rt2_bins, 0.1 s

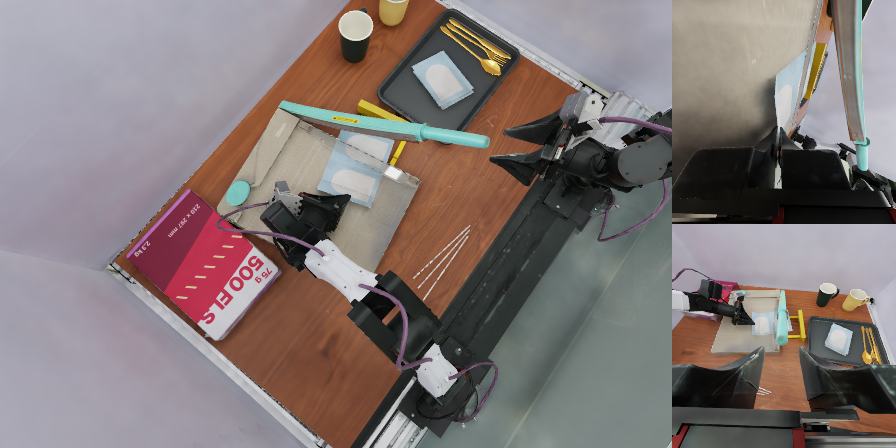R 216 -84 311, 96 17 -21, 18 -98 0, 55. L 424 109 59, 23 -83 -51, 16 -48 86, 1. Camera 268 330 954, 14 -18 -97, -78 -62 0

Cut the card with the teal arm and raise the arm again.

0 128 128 128 128 128 128 94 126 125 128 128 128 126 255
